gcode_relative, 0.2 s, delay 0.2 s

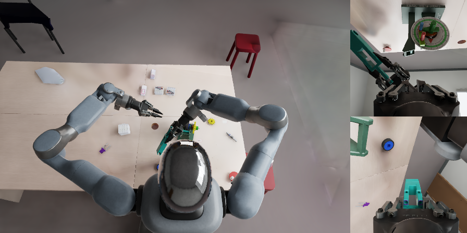R 339 76 251, -56 65 -52, -79 -22 57, 36. L 455 104 318, -15 -89 -42, 99 -16 0, 17. Camera -116 27 1247, 52 0 -85, 2 -100 1

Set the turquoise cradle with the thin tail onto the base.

T1 G91 G1 X7.1 Y-12.8 Z9.9 A0.6 B-5.0 C6.8 S0.0
T2 G91 G1 X0.0 Y0.0 Z0.0 A0.0 B0.0 C0.0 S16.3
